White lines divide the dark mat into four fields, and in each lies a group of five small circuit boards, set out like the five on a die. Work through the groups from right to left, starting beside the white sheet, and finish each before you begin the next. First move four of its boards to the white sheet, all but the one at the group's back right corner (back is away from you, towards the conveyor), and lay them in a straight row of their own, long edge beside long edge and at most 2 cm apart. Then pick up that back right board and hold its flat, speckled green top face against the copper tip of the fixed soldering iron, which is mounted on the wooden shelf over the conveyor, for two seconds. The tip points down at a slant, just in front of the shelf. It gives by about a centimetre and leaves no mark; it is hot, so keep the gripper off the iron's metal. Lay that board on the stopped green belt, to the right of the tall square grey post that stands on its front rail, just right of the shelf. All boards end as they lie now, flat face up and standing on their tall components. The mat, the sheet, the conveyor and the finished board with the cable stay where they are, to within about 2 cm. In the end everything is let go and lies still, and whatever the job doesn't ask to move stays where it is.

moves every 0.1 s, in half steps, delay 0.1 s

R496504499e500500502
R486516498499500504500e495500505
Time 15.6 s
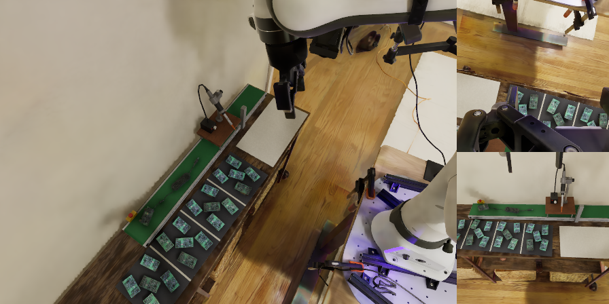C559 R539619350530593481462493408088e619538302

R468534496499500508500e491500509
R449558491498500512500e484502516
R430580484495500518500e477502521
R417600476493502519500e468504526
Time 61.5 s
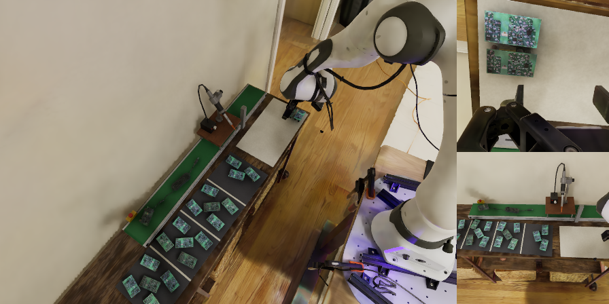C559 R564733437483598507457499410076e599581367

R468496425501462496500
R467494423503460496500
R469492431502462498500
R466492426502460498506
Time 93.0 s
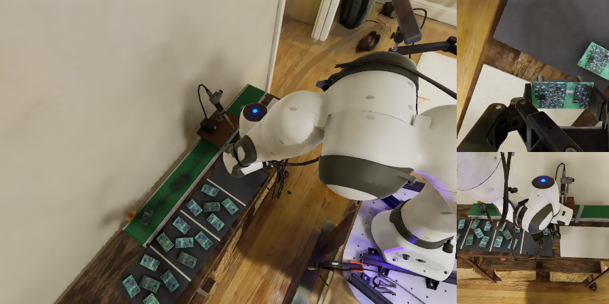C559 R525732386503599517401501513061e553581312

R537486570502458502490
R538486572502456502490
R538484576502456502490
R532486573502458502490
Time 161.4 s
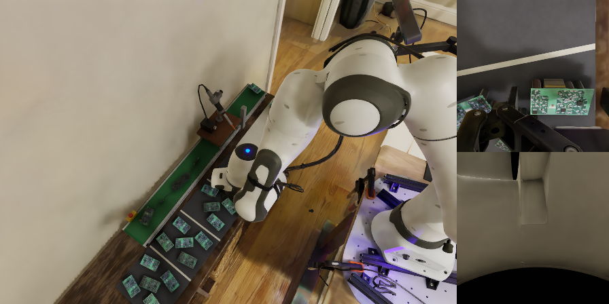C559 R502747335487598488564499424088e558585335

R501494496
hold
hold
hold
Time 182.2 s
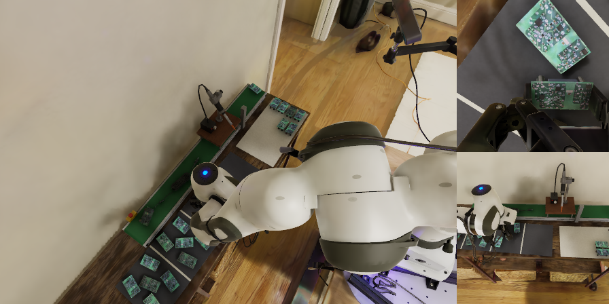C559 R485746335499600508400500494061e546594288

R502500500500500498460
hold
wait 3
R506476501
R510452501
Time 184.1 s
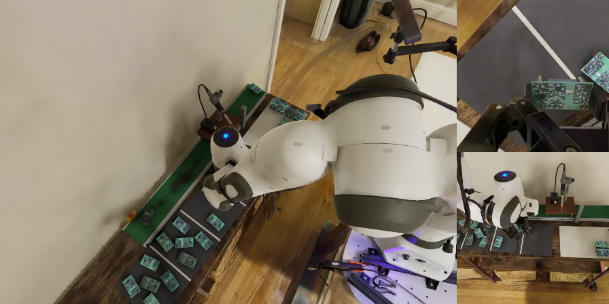C559 R501732357500600509402502479061e552580299

R536492572499474504490
R528492559499478504490
R529492563499478504490
R531490567501478504490
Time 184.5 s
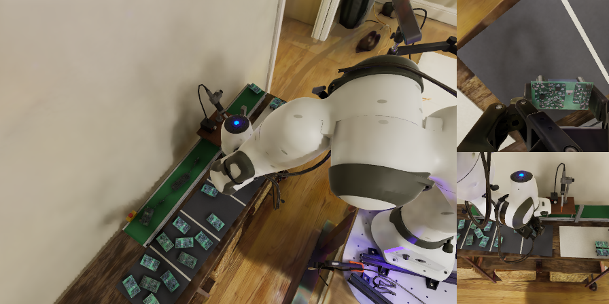C559 R507732366500600508405502470061e553579306

R538492574501476504490
R530492561501480504490
R531492563499480504490
R531492567499478504490
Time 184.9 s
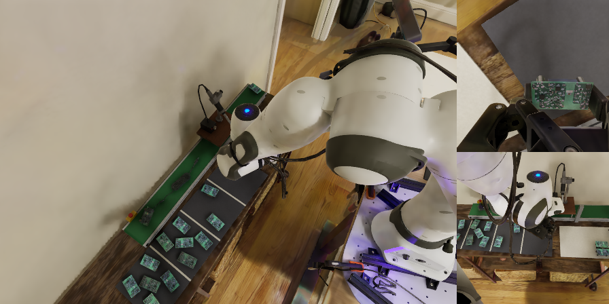C559 R513732375499600508408502461061e555578314

R536490576501474506490
R528492562501480506490
R531492567501480504490
R533492569501478504490
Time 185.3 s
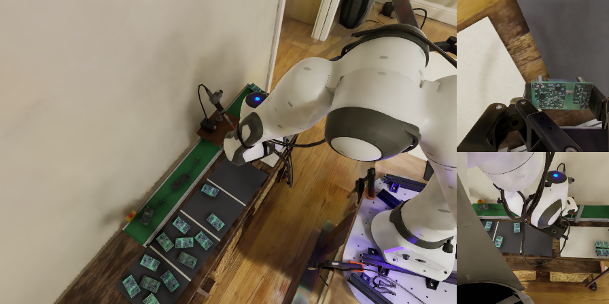C559 R520732385498600507412501452061e557577323

R533492577501474504490
R523492564501480504490
R524492570501480504490
R524492576503478505490
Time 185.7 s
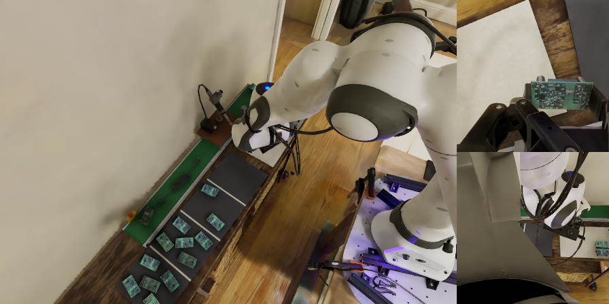C559 R528731394497600506418501443061e561577330

R526494585501476506490
R516496573501480506490
R519498579501480506490
R521498582501478504490
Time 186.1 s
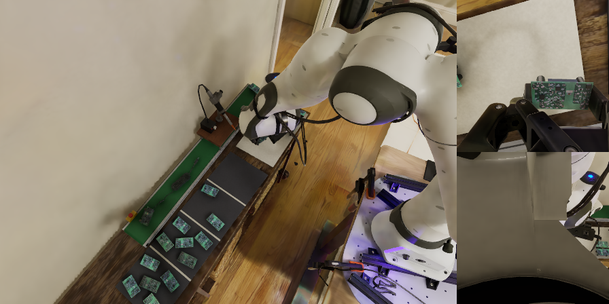C559 R535731403496600506424501436061e565576337

R526500589501476504490
R518502573499480504490
R519506579499480504490
R522508584499478504490
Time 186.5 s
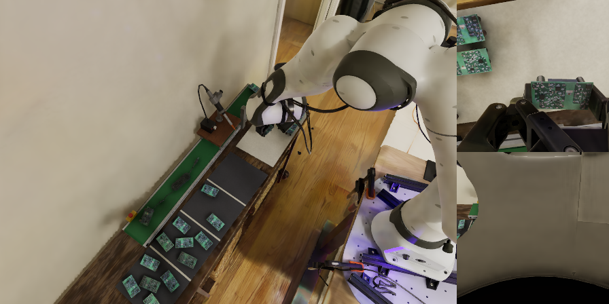C559 R541729413495600506430501428061e569576343

R525510594499476504490
R520514584499480504490
R522522588502484502490
R523530592502486502490
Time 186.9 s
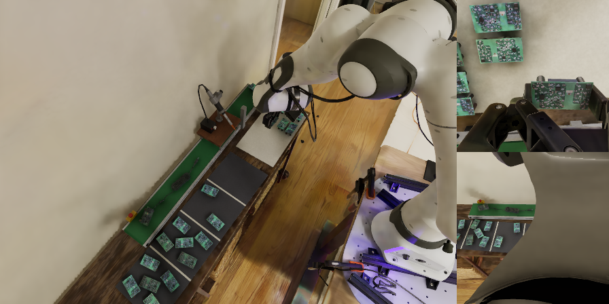C559 R547728423494600505438500422061e574577349

R524536598502486502490
R516536583502490502490
R510550572502494502490
R502560557
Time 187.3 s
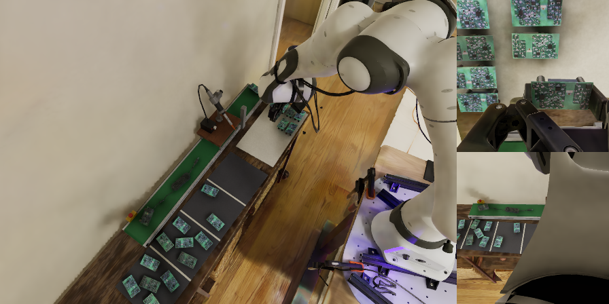C559 R552730432494600505442500419061e576581354

R495566548
R492556539
R491552535
R490546531
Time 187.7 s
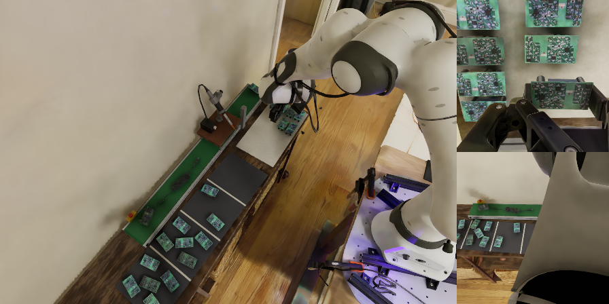C559 R554736435495600504442500419061e576587358

R490538529
R490536527
R492534527503498505490
R492530527503498505490
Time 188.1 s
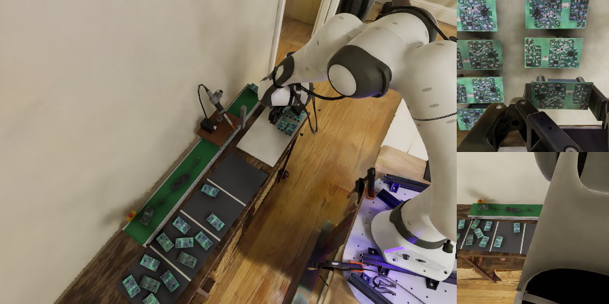C559 R554740435495600503442500418061e576590359

R492530527503498505490
R492530527505498505490
R493530523505498505490
R495528522505498505490
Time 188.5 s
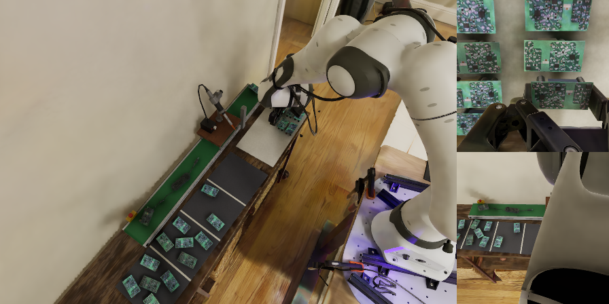C559 R554742435495600503443499418061e576591360

R495526522503500505490
R495520523503500505490
R492518525505500505490
R490516527505500505490
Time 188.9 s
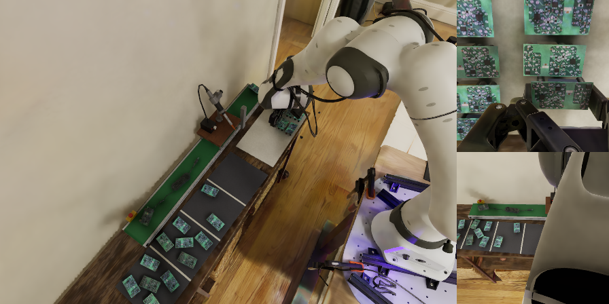C559 R554743435495600503443499418061e576592360

R490516525505500505490
R492516525503500505490
R493516521
R495514518
R498508512
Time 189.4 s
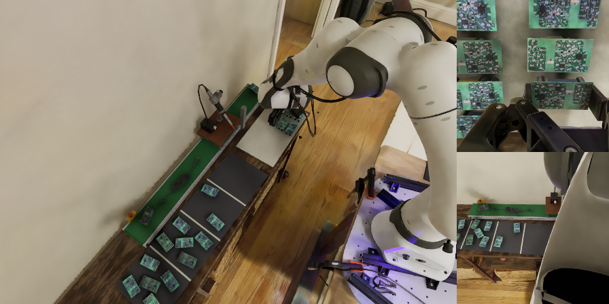C559 R554745437493600504443499418061e577593362

R497504504
hold
R497496495
R499494496
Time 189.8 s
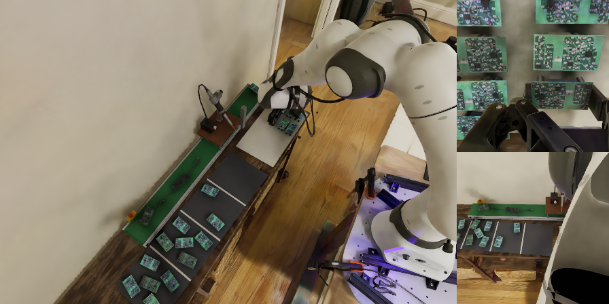C559 R553746438492600504443499418061e577595363

R503494496
R503494496
R503494496
R503494496
R503494496
R503494496
R503494496
R503494496
R503496496
R505498497
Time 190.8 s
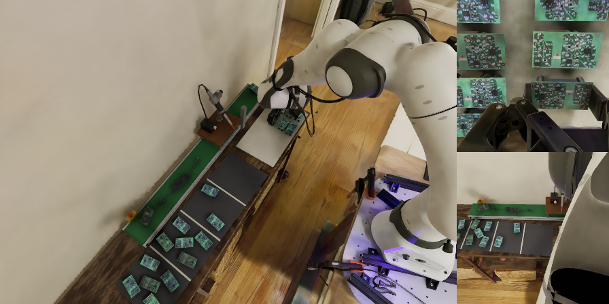C559 R553746438492600505443499418061e577595363

R505498495
R505498495
R505498495
R503498496
hold
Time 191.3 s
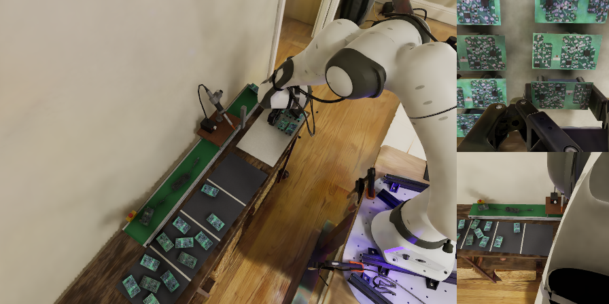C559 R553745438493600505443500418061e577595362

hold
hold
hold
hold
R500502500500500500515
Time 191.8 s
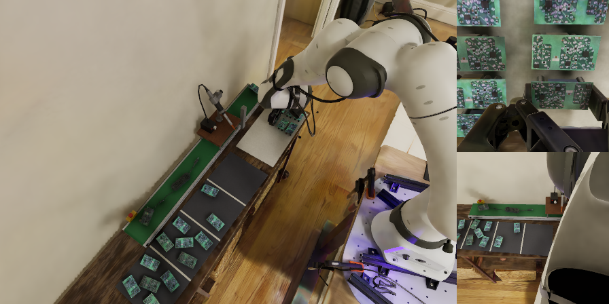C559 R553745438493600504443500418061e577594362

R500502500500500500515
R500502500500500500515
R500502500500500500509
hold
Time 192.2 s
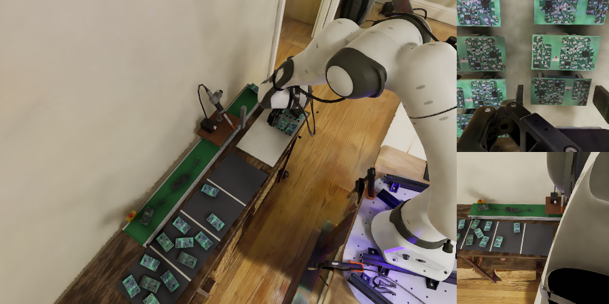C559 R553745438493600504443500418076e577594362

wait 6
R501482496
R503460492
R492438473
R480420455500496500500
R465430430500488502500
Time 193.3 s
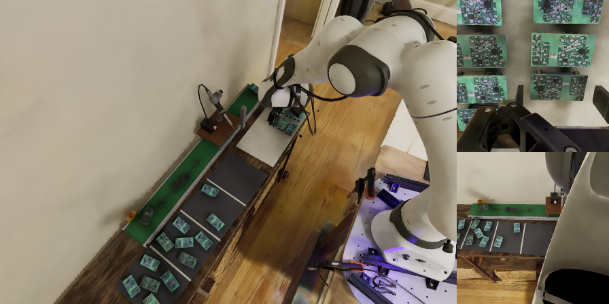C559 R553741437493600505444500417076e577591361

R456446413500480502500
R455464407500474502500
R467480431500478500500
R469490435502474502500
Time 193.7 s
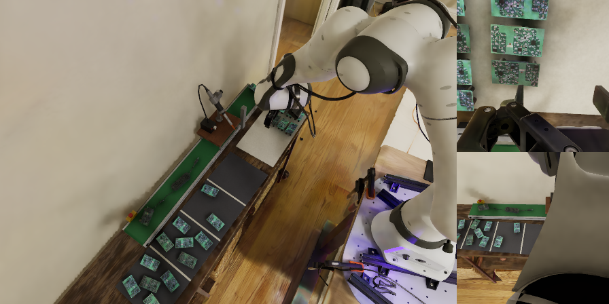C559 R546734425492600503450498413076e576582355

R467494435502470502500
R460494428503466505500
R466492443503472505500
R462490440503470505512
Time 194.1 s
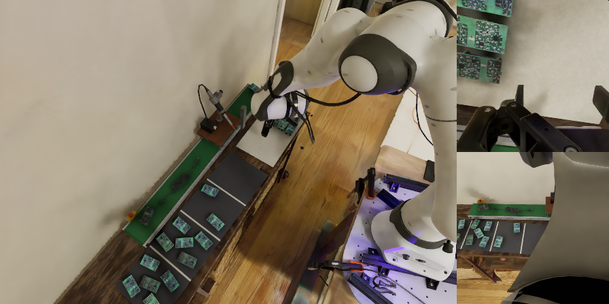C559 R541734415491600501461498408076e575579352

R461488436503468505512
R456488427503464505511
R464490440503472505500
R464490438503472505500
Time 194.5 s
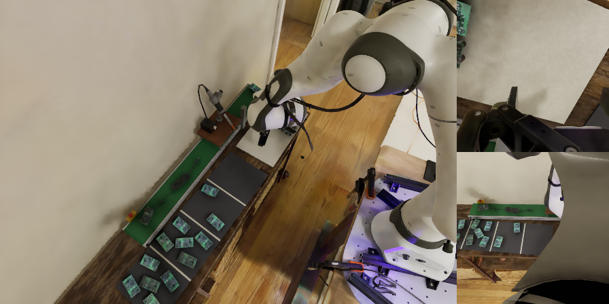C559 R534734403490599499477497403087e574577349

R463490436503468505500
R457490429503464505500
R464488442503472505500
R462488440503472505500
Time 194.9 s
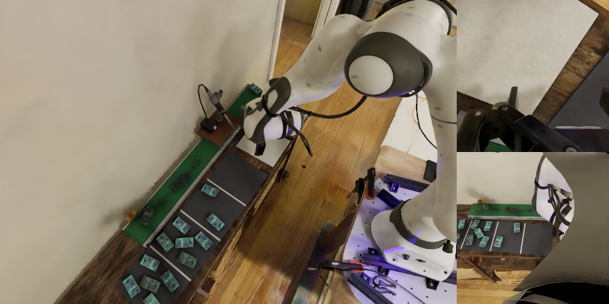C559 R530734393489599498489497401087e573576347

R458488438503468505500
R456488429503466505500
R461490444503472505500
R462490442503472505500
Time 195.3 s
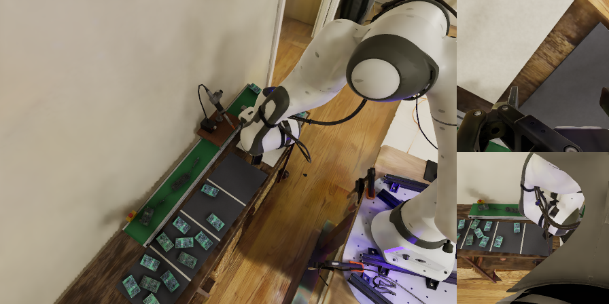C559 R524734383489599496503496400087e571574344

R458490438503468505500
R453490431503466507500
R461488444503472505500
R460488442503472505500
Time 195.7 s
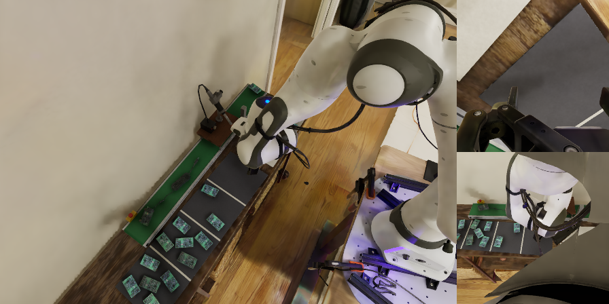C559 R518734372489599494517496402087e569574340

R458488440503468505500
R451488430503466507500
R459490444503472507500
R460490442503472507500
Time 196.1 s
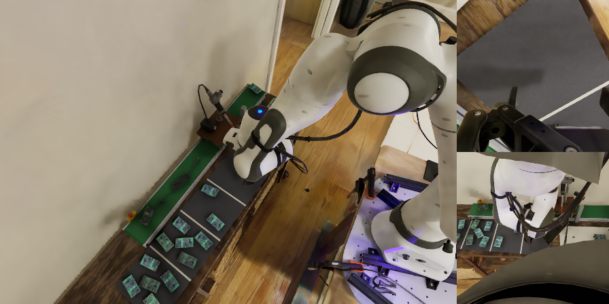C559 R512734361489599492531496405087e567574337

R458490440503470507500
R451490430501466506500
R459490446501472506500
R456492441501472506500
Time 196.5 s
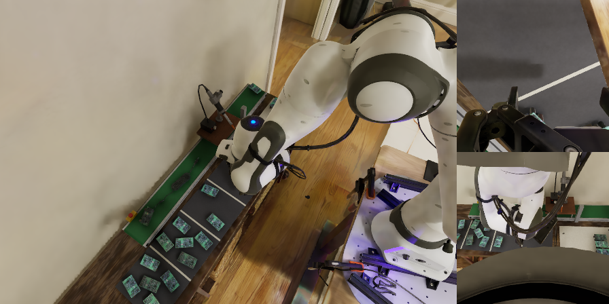C559 R507734351489599491544496410087e565574333

R454492439501470506500
R447492432501466506500
R453494445501472506500
R448496442501472506500
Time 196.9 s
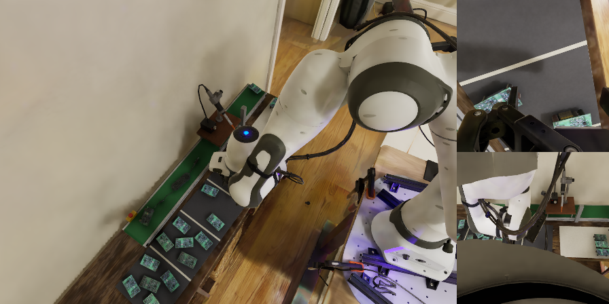C559 R502734340489599489556497417087e563574329

R442498439501470506500
R438498439501470506500
R443502447499474506500
R448508454499480506500
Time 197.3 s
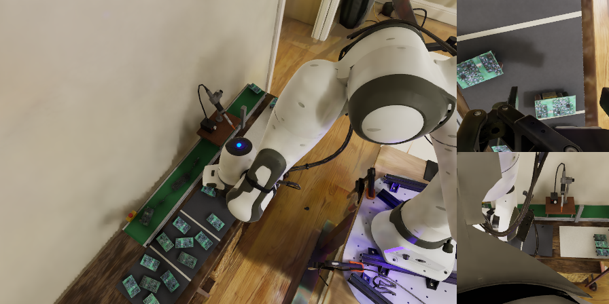C559 R497733330490599489567498425087e560574325

R452514465497486504500
R456518471497488504500
R457520476497490504500
R458522480497492504500
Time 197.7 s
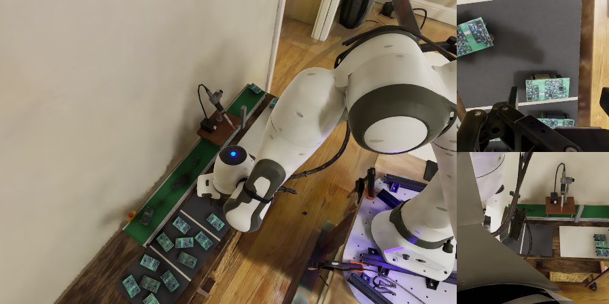C559 R494733323490599488571499430087e559574321

R463520487497494504500
R465522489
R467524491
R467526491
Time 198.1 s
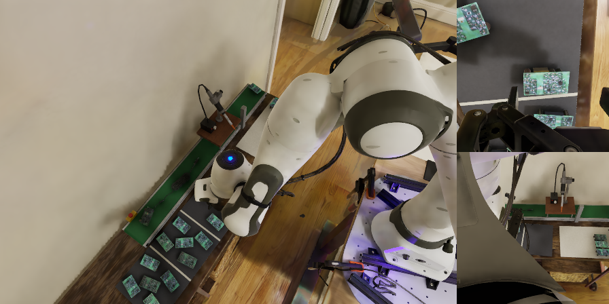C559 R492734321490599487573499432087e558576320

R467526491
R467526493
R466522495
R468518499
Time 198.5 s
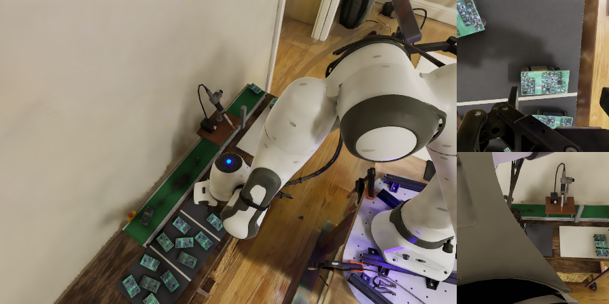C559 R492736319490599487573498432087e556577320

R469514502
R471512502
R471512502
R471512502
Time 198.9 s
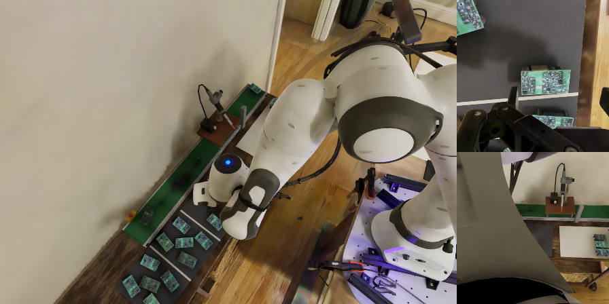C559 R491737319490599487573498432087e556578320

R476512501
R482510499
R490506499
R496502499
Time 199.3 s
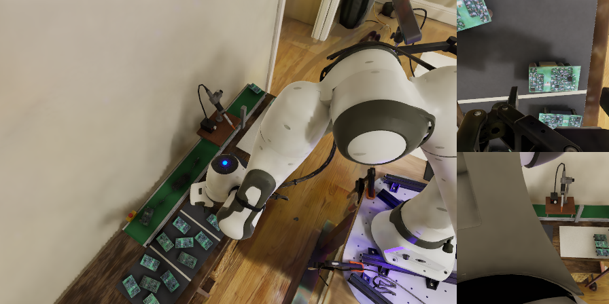C559 R488738319489598487573499432087e555580320

hold
R502496502
R504494503
R504494501
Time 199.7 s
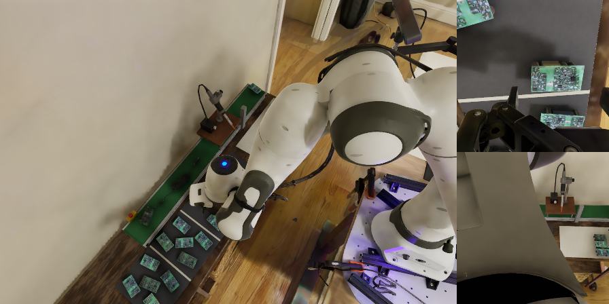C559 R488739319488598487574500433087e554581321

R504494501
R504494501
R504494501
R504494501
R504494501
R504494501
R504494501
R504496499
R504496499
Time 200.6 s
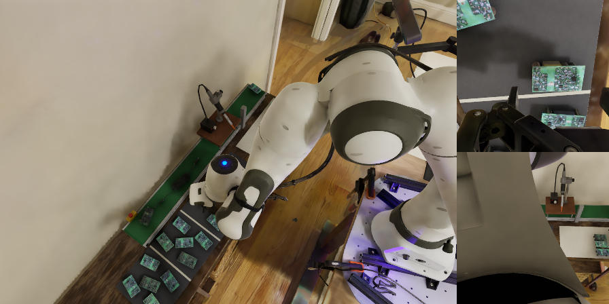C559 R487738320488598486574500432087e555581321

R506498499
R506498499
R506498499
hold
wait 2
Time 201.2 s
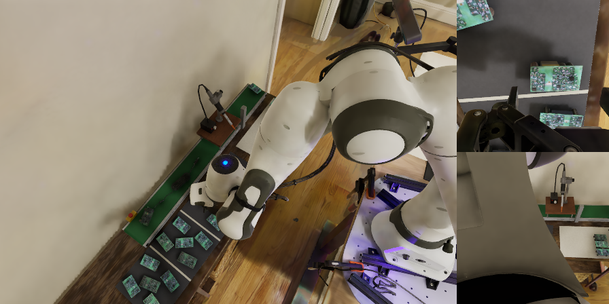C559 R488738319488598486574499432087e555580321

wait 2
R496514501
R494524501500498498500
R492526501
R492534501
R492542501
R490544503
R488546502
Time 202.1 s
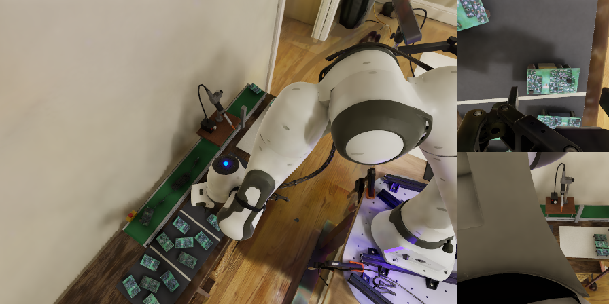C559 R489739319489598486574499433087e555581321

R483546506
R481542505
R483538506
R487534506
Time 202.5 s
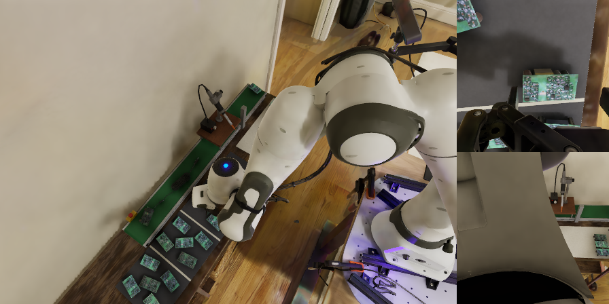C559 R490742319490598486574497433087e554583321

R487530506
R485526506
R485524506
R483524506
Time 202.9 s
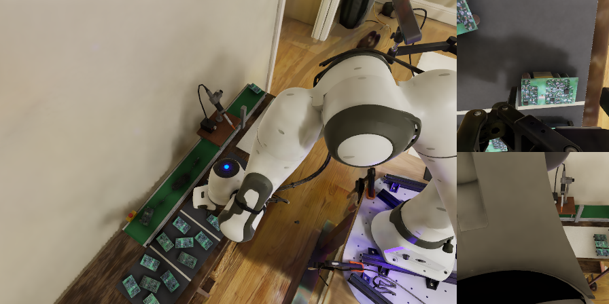C559 R490743319490598486574498433087e553584322

R485522506
R487518504
R492512503
R495504503
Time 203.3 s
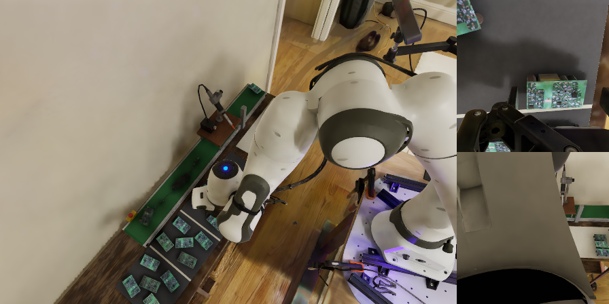C559 R489746319489598486574499433087e552586322

hold
R502494502
R504494501
R504494499
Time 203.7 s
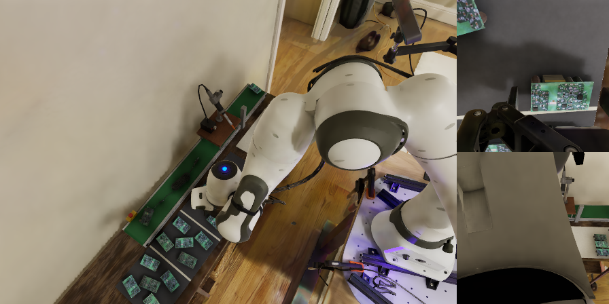C559 R488747319489598486574499433087e551588322

R504494499
R504494499
R504494499
R504494499
R504494499
R504494499
R504494499
R506496499
R506496499
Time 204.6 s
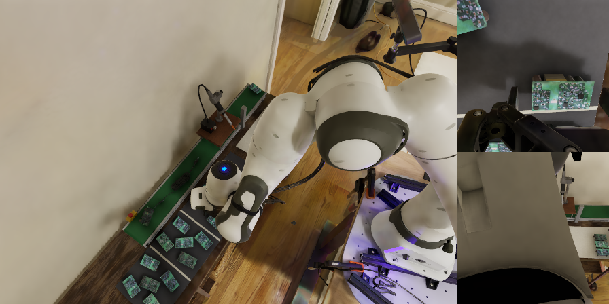C559 R488747320489598487575499433087e551587322

R508498499
R506498499
R504500499
hold
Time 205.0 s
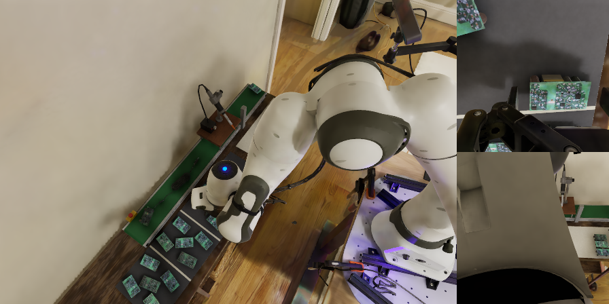C559 R489746319489598487574499433087e552587322

hold
hold
hold
R498500500500500500460
R498500500500500500460
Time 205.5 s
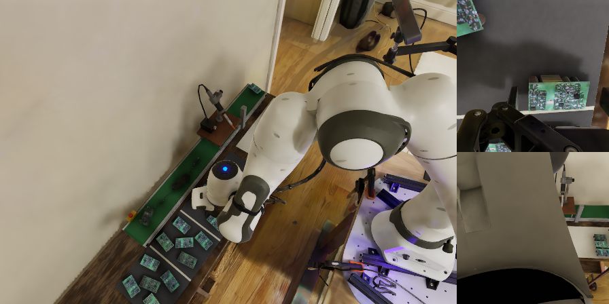C559 R489746319489599487574499433086e552587322

R498500500500500500460
R498500500500500500460
R500500500500500500460
R500502500500500500460
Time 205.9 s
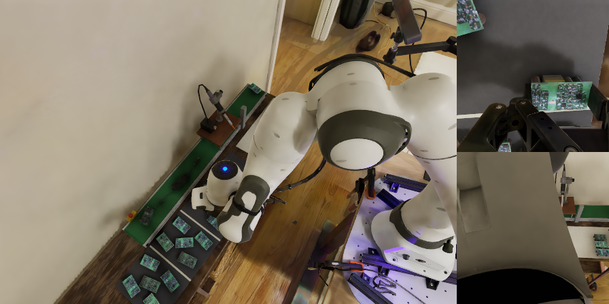C559 R489746319489599487574499433061e552587322

R500502500500500500460
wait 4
R504476499
R508452499
R513428508
R518406519
